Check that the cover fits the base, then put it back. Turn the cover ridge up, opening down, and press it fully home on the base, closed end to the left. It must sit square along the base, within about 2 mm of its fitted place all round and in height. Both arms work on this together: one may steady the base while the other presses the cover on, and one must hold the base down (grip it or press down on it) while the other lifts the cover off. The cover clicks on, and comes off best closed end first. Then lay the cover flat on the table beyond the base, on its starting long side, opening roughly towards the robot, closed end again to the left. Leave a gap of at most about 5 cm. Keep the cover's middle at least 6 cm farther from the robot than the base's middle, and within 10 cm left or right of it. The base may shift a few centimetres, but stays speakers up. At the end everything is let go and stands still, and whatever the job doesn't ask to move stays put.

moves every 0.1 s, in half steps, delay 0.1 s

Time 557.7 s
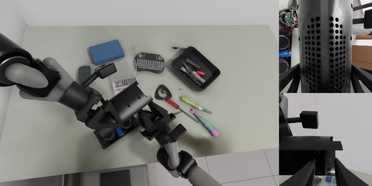C568 R509598284441460570577498564029e580582193 L495599269573561469541424449073e426515225

R498498504500502502489
R498504500498502502489
R500502500500500502493
hold
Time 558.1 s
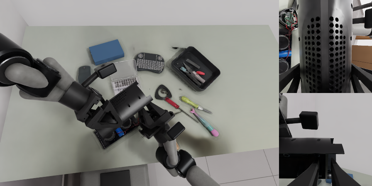C568 R508597284441460570577499564018e579583192 L495599269573561469541424449073e426515225

hold
hold
R502500500498502500482
R502500500498502500482
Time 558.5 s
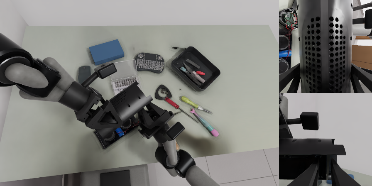C568 R508597285441460570577499564012e579584192 L495599268573561469541424449073e426515225

R502500500500500500494
hold
hold
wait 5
L502500500500500500517
